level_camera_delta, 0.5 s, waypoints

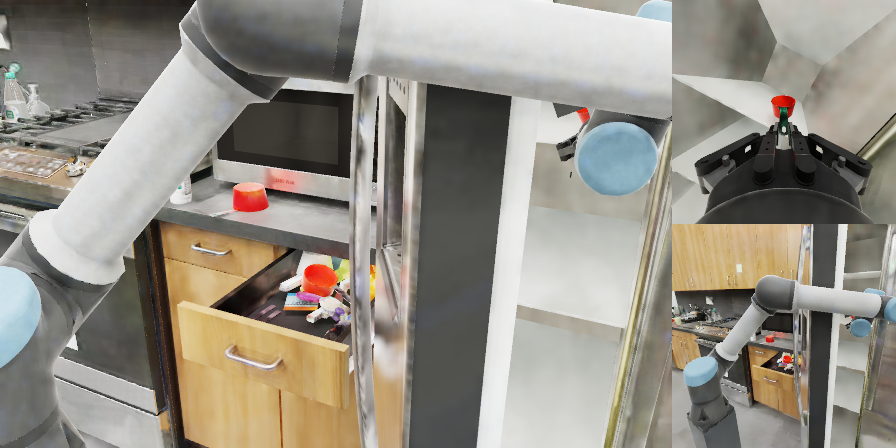R 390 195 856, 36 10 93, 86 -43 -29, 14. Camera 496, 0 37 93, 100 0 0

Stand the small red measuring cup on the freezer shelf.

R502505505500500502486
